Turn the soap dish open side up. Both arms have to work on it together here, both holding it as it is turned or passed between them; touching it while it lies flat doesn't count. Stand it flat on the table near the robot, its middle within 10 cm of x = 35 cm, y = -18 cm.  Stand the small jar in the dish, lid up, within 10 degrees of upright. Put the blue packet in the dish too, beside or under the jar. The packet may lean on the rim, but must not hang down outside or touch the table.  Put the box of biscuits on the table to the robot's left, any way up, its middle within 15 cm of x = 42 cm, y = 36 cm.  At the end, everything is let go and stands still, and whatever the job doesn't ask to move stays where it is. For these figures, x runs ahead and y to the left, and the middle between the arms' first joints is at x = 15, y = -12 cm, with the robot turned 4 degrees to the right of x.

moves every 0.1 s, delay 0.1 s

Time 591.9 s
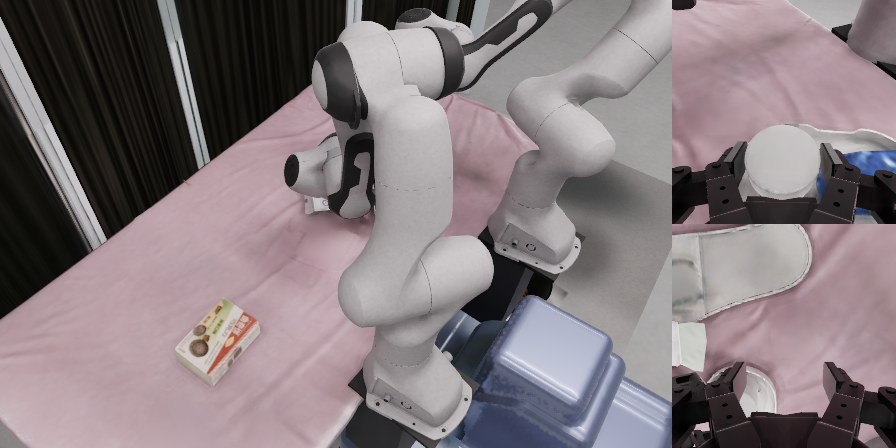C550 R543743516504599487594500534062e644622510 L537760489574559532540500408061e517618419

L472451487500500500505
L468445483
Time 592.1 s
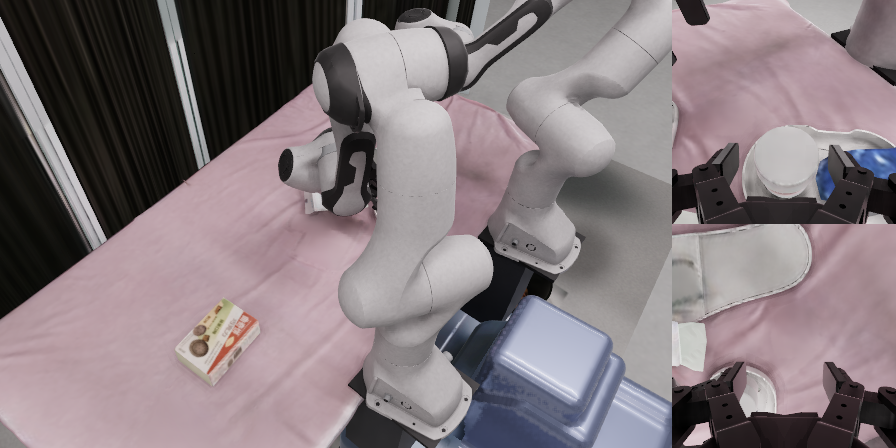C550 R543743516504599487594500534062e644622510 L533753488573560533540501408070e517615413

L473454485
L481466489
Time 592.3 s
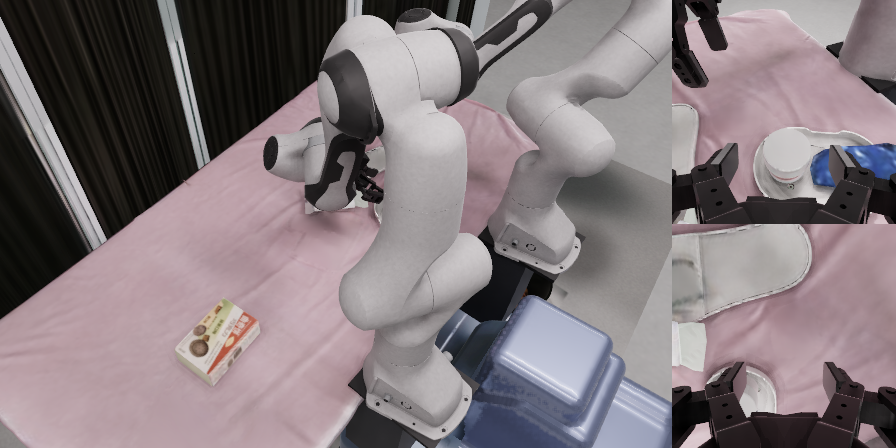C550 R543743516504599487594501534062e644622510 L526742485573560533540501409070e519610403

L493486494
L498495497
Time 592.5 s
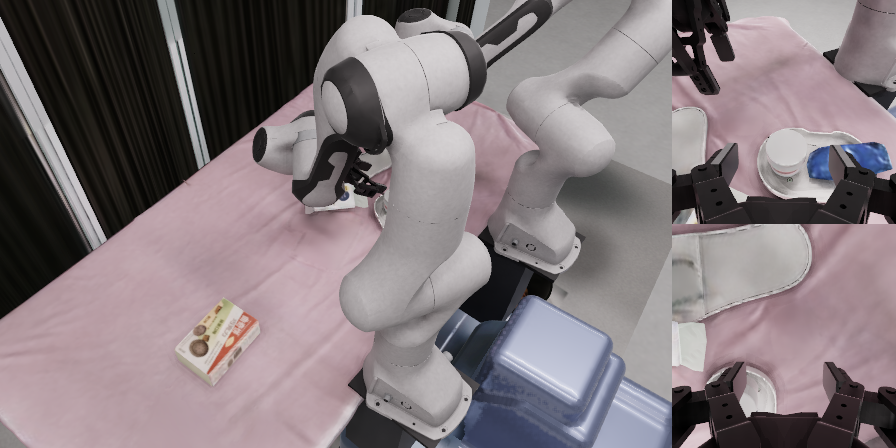C550 R543743516504599487594501534062e644622510 L523736484573560533540501408070e520609398

hold
hold
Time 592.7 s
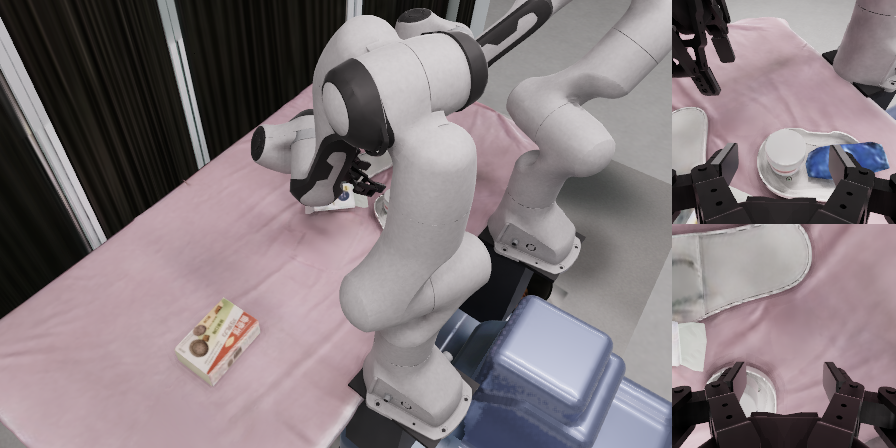C550 R543743516504599487594501534062e644622510 L523736483573560532540500408070e520608397

hold
hold
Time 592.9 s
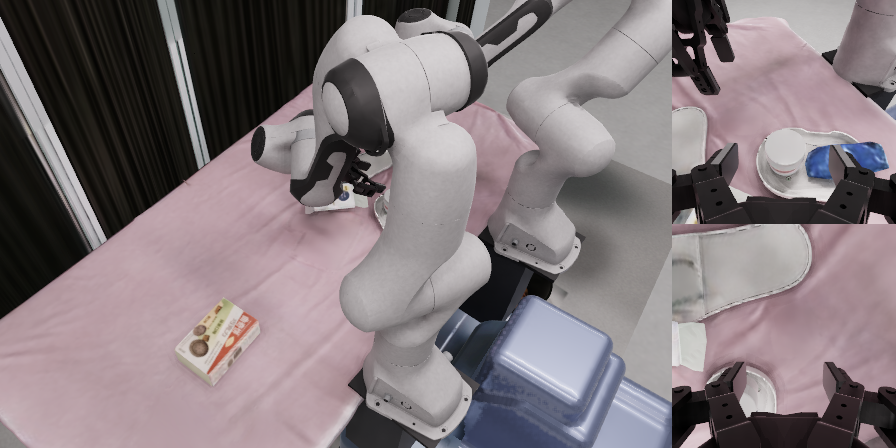C550 R543743516504599487594501534062e644622510 L523736483573560532540500408070e520608397

hold
hold
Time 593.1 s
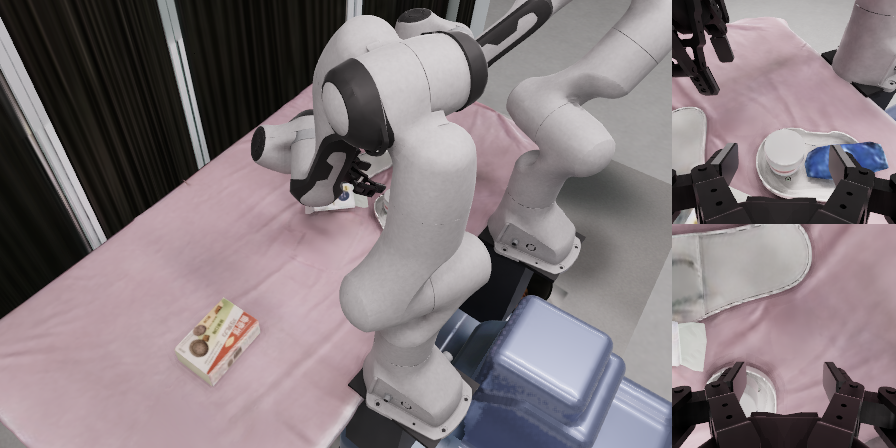C550 R543743516504599487594501534062e644622510 L523736483574560532540500408070e520608397

hold
hold
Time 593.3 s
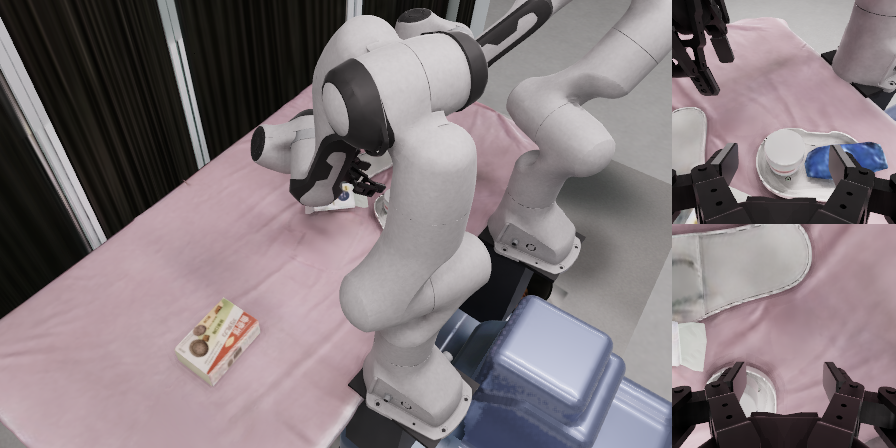C550 R543743516504599487594501534062e644622510 L523736483574560532540500408070e520608397

hold
hold
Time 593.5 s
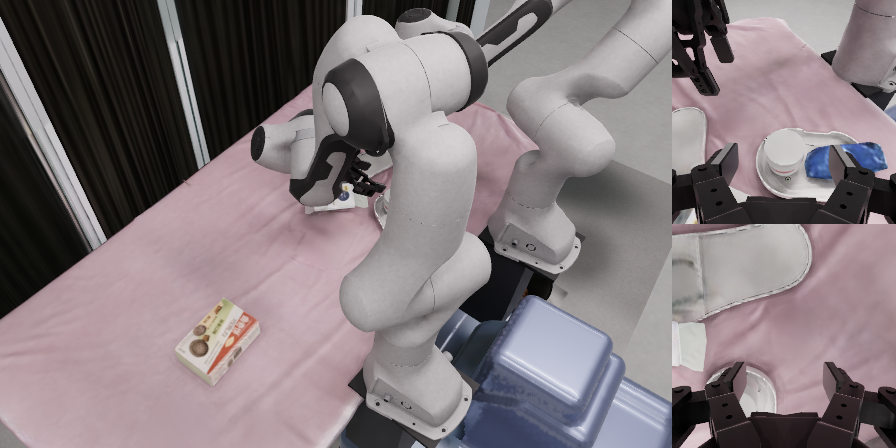C550 R543743516504599487594501534062e644622510 L523736483574560532540500408070e520608397

hold
hold
